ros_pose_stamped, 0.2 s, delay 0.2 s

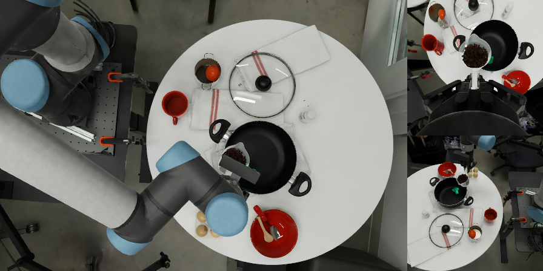R 499 -183 256, 4 14 -99, 93 -37 -2, 12. Camera 438 -129 1058, -1 8 -100, 99 10 0
pose: {position: {x: 0.4991, y: -0.1826, z: 0.2555}, orientation: {x: -0.826, y: -0.559, z: -0.055, w: 0.049}}
gripper: {position: 0.0119}

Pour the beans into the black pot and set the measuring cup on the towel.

pose: {position: {x: 0.5741, y: -0.1785, z: 0.3157}, orientation: {x: -0.866, y: -0.500, z: 0.001, w: 0.000}}
gripper: {position: 0.0000}
